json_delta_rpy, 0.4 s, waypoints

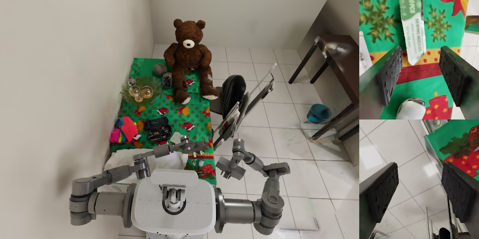R 277 -319 147, 1 0 -100, 50 87 0, 44. L 488 -173 39, 16 -44 -89, 5 -89 45, 38. Camera -150 -16 1395, 57 2 -82, 5 -100 2

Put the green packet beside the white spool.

{"right": {"position": {"x": 1.1, "y": 1.4, "z": 1.0}, "rotation": {"roll": 0.2, "pitch": -0.3, "yaw": 0.1}}, "left": {"position": {"x": 0.0, "y": 0.0, "z": 20.0}, "rotation": {"roll": -0.1, "pitch": 0.0, "yaw": 0.0}, "grip": 0.85}}
